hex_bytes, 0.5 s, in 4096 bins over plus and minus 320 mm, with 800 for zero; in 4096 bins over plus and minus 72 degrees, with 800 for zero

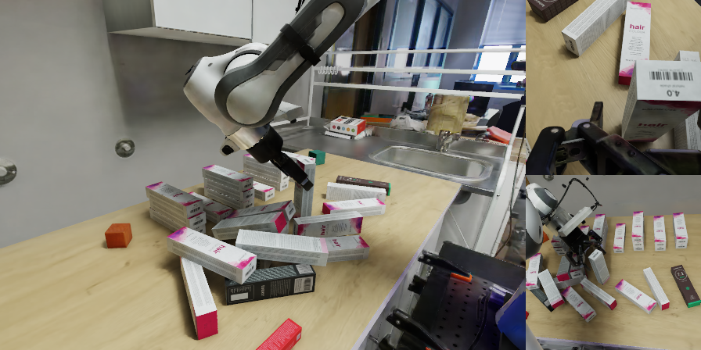R 99 253 633, 67 71 22, 32 0 -95, 88. Camera 365, 1 35 94, 100 -2 0

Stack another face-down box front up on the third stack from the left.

7FF7FE7FF800800800000
